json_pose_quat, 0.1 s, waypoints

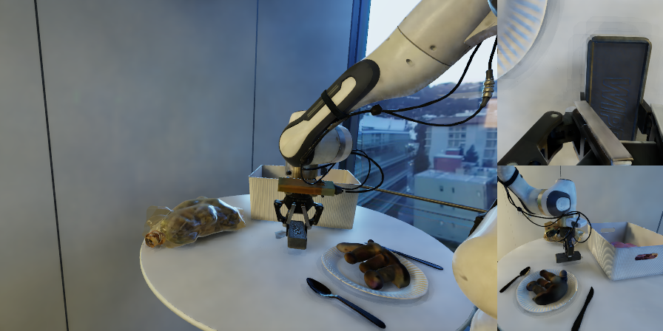R 447 -89 36, 2 -1 -100, 77 64 1, 47. Camera 36 476 338, 73 -66 -15, -67 -75 3
{"arm": {"position": [0.447, -0.089, 0.036], "rotation": [0.011, 0.425, 0.905, 0.001], "gripper": 0.047}}

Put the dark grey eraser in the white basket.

{"arm": {"position": [0.443, -0.087, 0.044], "rotation": [0.002, 0.425, 0.905, 0.002], "gripper": 0.007}}
